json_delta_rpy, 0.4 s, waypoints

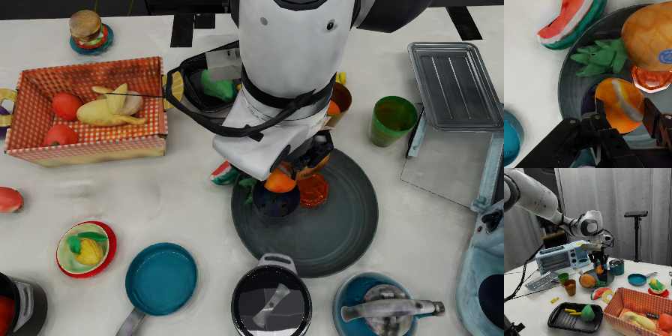R 720 -7 127, -3 1 -100, -17 99 2, 40. Camera 954 -43 617, -45 0 -89, 0 100 -1

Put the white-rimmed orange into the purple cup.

{"arm": {"position": {"x": 16.0, "y": -0.8, "z": -23.1}, "rotation": {"roll": -0.8, "pitch": -1.3, "yaw": 0.0}, "grip": 0.01}}
